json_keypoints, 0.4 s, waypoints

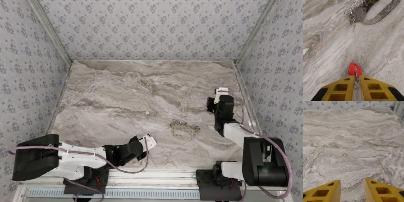R 371 -324 110, 87 -10 -48, -10 -99 2, 25. L 154 19 63, 59 -57 -58, -79 -54 -28, 3. Camera -118 -2 871, 53 1 -85, 1 -100 0
{"right": {"points": [266.0, -311.3, 167.0, 373.1, -301.2, 109.3, 368.4, -346.2, 110.4]}, "left": {"points": [83.6, 86.5, 132.0, 144.9, 12.5, 59.3, 163.4, 24.9, 65.9]}}

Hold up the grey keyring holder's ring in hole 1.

{"right": {"points": [253.2, -297.2, 198.1, 325.1, -284.3, 101.6, 326.4, -316.1, 103.5]}, "left": {"points": [111.3, 107.2, 186.3, 174.3, 31.9, 116.6, 190.0, 43.6, 121.0]}}
